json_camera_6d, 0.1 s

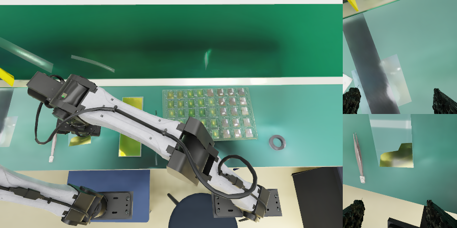R -265 45 615, -35 35 87, 94 11 34, 60. L -570 0 608, 15 -8 99, 94 31 -11, 71. Camera 722, 1 -36 -93
{"right": {"position": [-0.265, 0.045, 0.615], "rotation": [-0.022, -0.931, 0.364, 0.936, 0.109, 0.335], "gripper": 0.060}, "left": {"position": [-0.570, 0.000, 0.608], "rotation": [0.296, -0.947, -0.122, 0.944, 0.310, -0.114], "gripper": 0.071}}

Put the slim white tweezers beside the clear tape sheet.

{"done": true}
